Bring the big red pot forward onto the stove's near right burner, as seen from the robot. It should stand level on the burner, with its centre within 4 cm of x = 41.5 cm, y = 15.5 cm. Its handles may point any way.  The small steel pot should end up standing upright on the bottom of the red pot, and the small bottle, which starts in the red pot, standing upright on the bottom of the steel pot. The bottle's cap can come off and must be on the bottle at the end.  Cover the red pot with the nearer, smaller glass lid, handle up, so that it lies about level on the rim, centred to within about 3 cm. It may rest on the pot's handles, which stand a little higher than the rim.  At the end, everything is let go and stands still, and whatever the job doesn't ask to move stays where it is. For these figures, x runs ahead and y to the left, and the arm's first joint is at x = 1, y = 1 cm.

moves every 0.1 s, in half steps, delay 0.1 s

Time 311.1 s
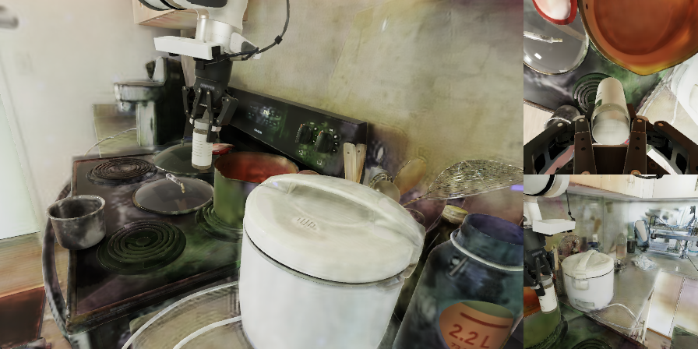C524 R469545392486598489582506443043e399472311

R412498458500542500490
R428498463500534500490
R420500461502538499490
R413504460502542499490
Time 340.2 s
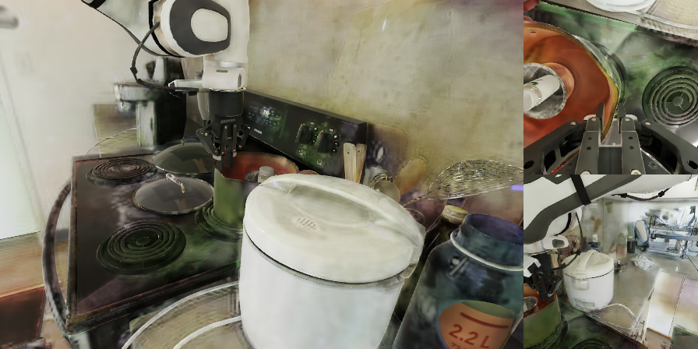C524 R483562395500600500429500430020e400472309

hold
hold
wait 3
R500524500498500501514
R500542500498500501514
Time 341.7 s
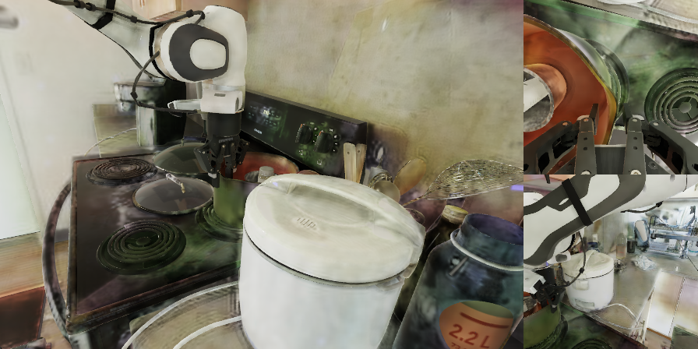C524 R482572394500600501429500430034e402473310

R509528504
R509524504
R508518502
R508512502
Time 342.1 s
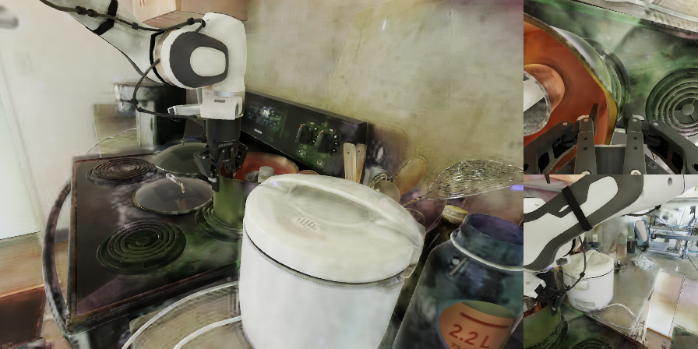C524 R482575394500600501429500430034e402473311

R508510502
R508508502
R508508502
R508508502
R508506502
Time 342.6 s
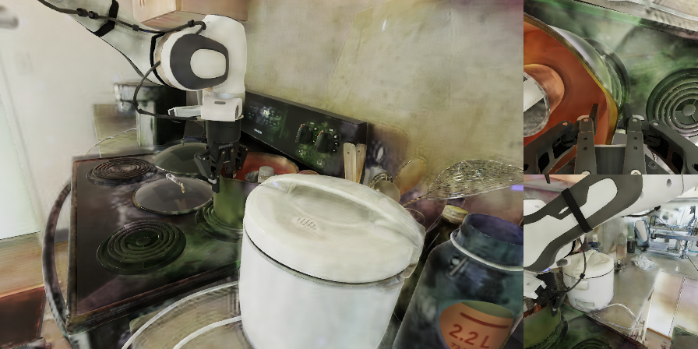C524 R482576394499600501429500430034e403473311

R507504501
R507500501
R505498502
R504496503
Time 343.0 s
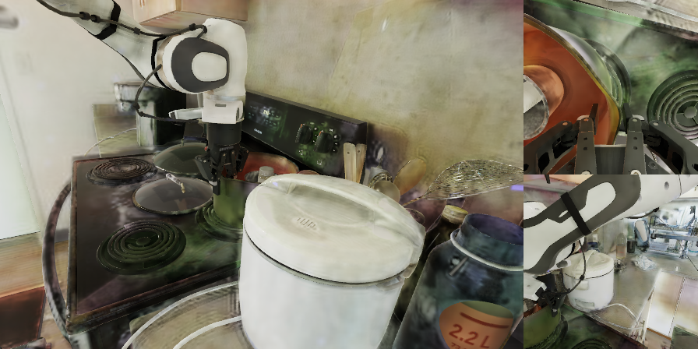C524 R482577394500600500429500429034e403474311

R502496504
hold
hold
hold
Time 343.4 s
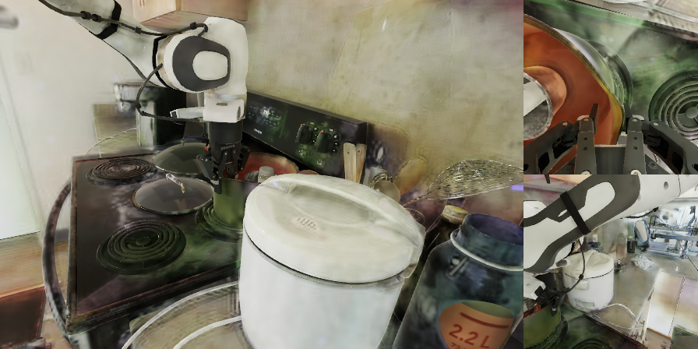C524 R483576395500600501429501430034e403474311

hold
hold
hold
hold
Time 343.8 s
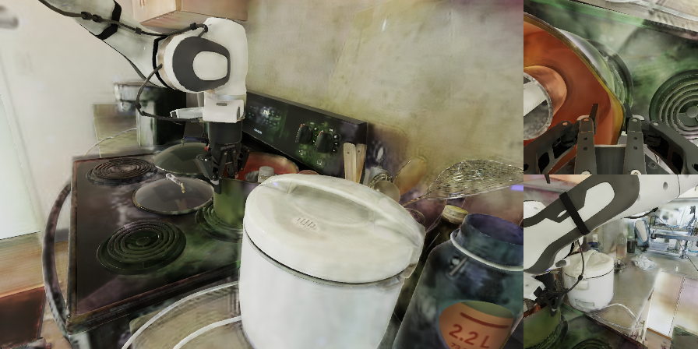C524 R483576395501600500429501430034e404474312

hold
hold
R499500498498500501466
R499500498498500501466
R499500498500500500469
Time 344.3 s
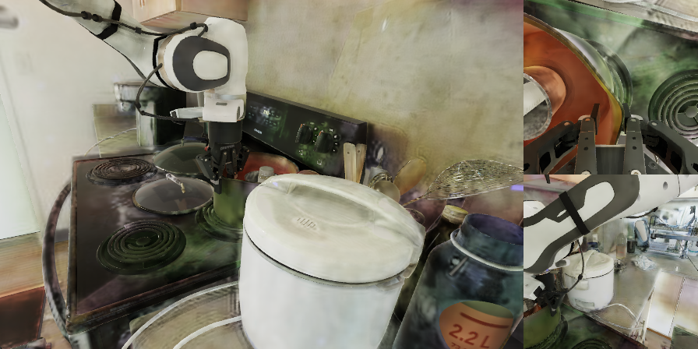C524 R483576395500600500429500430027e403474312

R500500500500500500478
R500500500500500500488
hold
hold
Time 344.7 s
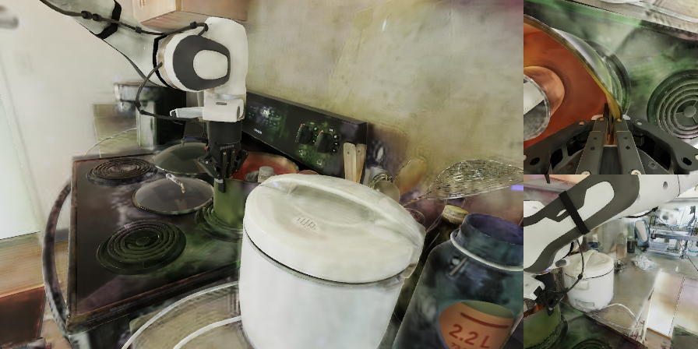C524 R483576394500600499429499430005e403474312

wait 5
R503470501
R501440502
R501440502
R500446500
R501454502
R502458504
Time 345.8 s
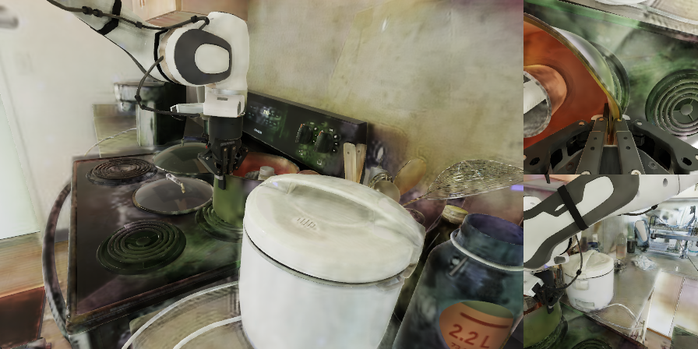C524 R483574394499600498429498430005e403474312

R503460505
R504464507505500497495
R503470505505500497495
R498478501
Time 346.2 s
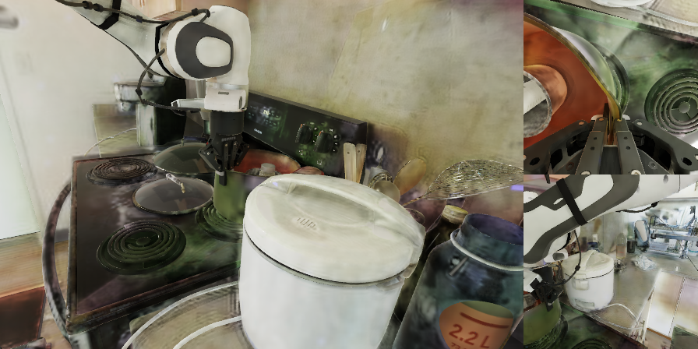C524 R483571395499600498428498430005e403474311

R496488500
R495498498
R495506498
R496510497
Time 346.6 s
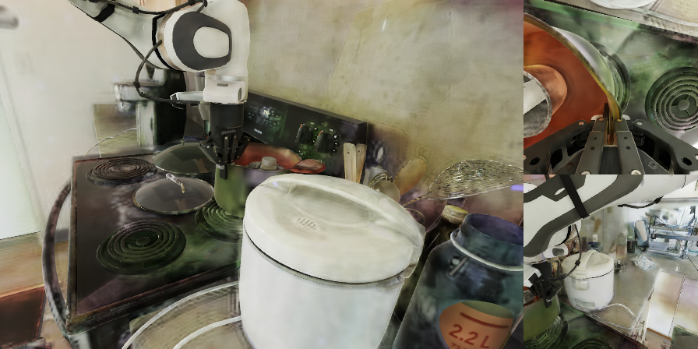C524 R483568395500600500428500431005e402473311

R498508496
R499506498
hold
hold
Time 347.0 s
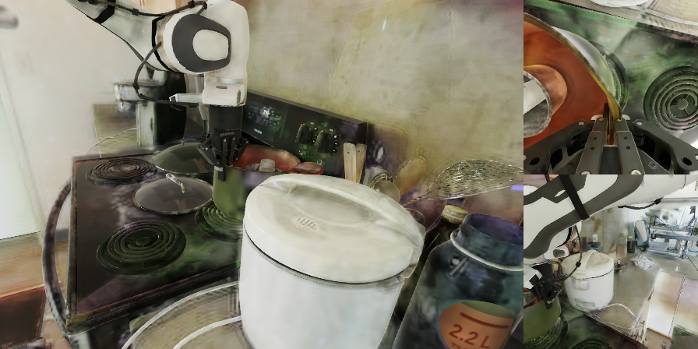C524 R482569395499600499428499431005e402473311

R505500502
R505500502
R505500502
R504500503
R503500501
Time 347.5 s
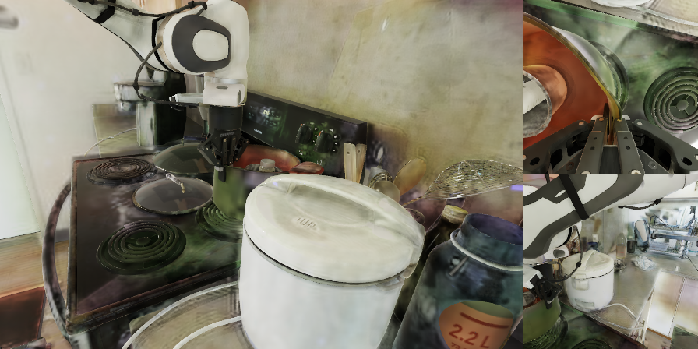C524 R483569395499600499428499430005e402473311

hold
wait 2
R472500486
R445500473
R441498470
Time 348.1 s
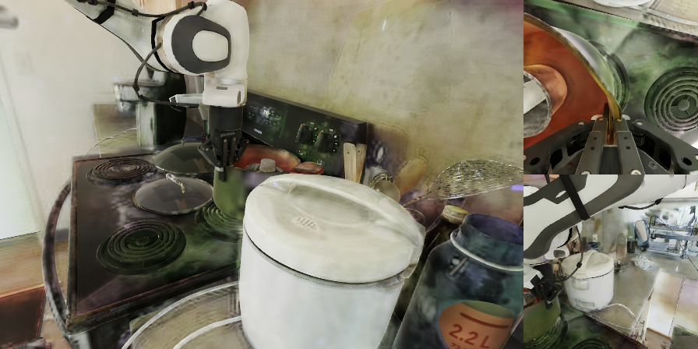C524 R482569394499600500428500430005e401472310

R424496464
R415492459
R422492464
R417492458
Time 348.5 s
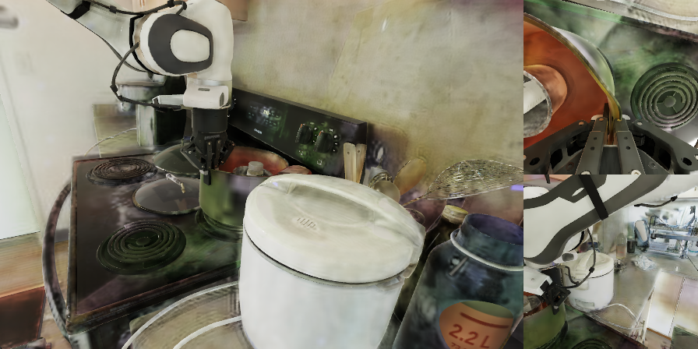C524 R473570390499600500429499430005e395469306

R412492454
R420492456
R415492450
R415490448
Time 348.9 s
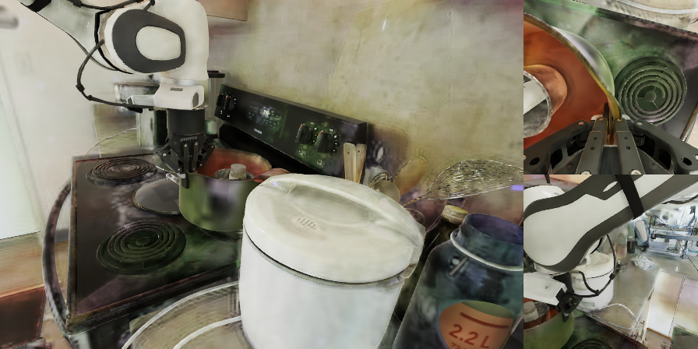C524 R462570384498600500429498430005e386466300

R415490448
R414488444
R413486442
R417486442
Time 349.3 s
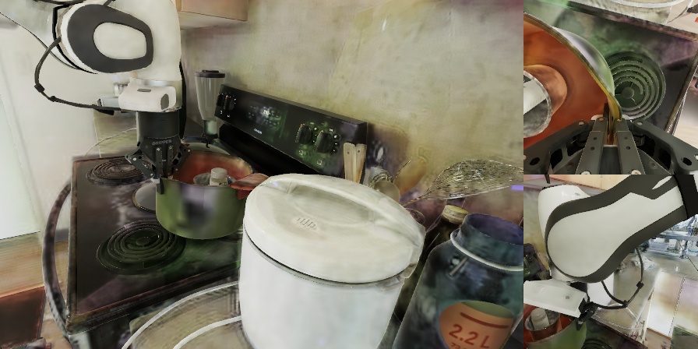C524 R451571376498600499429498430005e376465292

R417484442
R416484440502502495495
R420482443502500495495
R417482442
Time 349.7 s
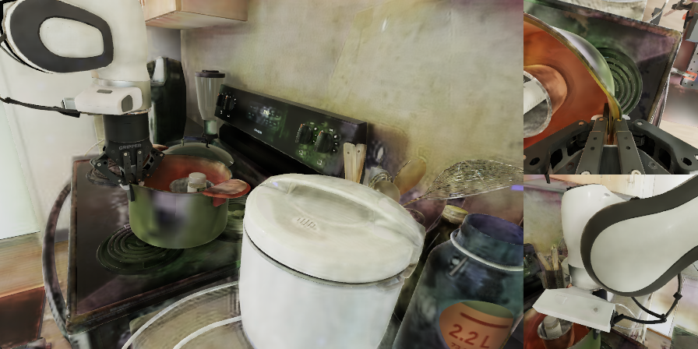C524 R440571367498600499428498430005e365465284

R420480443
R424480447
R439478458
R454488468
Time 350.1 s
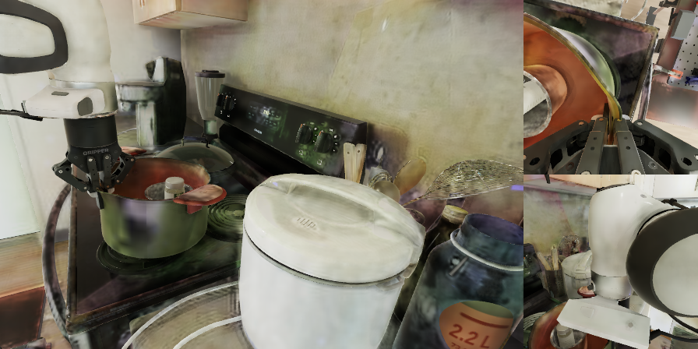C524 R429572360498600500429498430005e354468275

R468498478
R476504485
R482506492
R488502499
